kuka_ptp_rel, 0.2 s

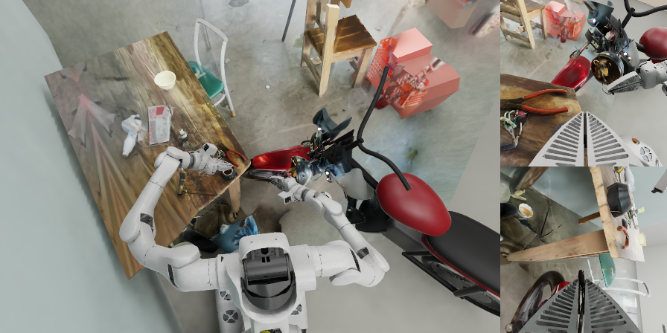R joints -63 -43 -13 -104 -44 14 23, 530 -120 -28, 66 55 -51, 52 14 84, 6. L joints 8 53 40 -99 -40 56 -50, 561 93 110, 20 -67 -71, -85 -48 21, 1. Camera -139 37 1358, 48 -3 -88, -11 -99 -2

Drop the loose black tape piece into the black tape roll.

R: GRIP(0.0)
L: PTP_REL {A1 0.06, A2 -0.14, A3 0.08, A4 0.27, A5 0.11, A6 -0.16, A7 -0.06}
L: GRIP(0.0)
